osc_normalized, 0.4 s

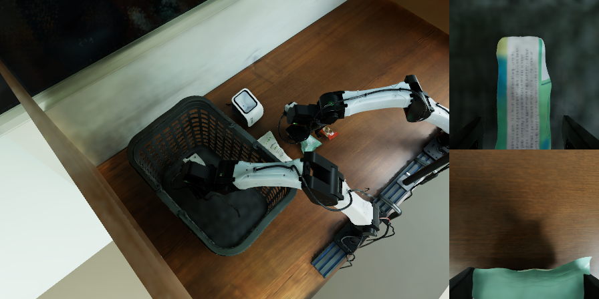R 392 151 28, 36 0 -93, 3 -100 1, 69. L 458 565 55, 50 7 -86, 8 -100 -4, 58. Camera 121 720 1011, 35 -28 -89, -64 -77 -1

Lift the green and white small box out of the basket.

[0.000, 0.000, 0.000, 0.000, 0.000, 0.000, -0.28, -0.005, -0.004, -0.007, 0.000, 0.007, 0.005, -0.14]
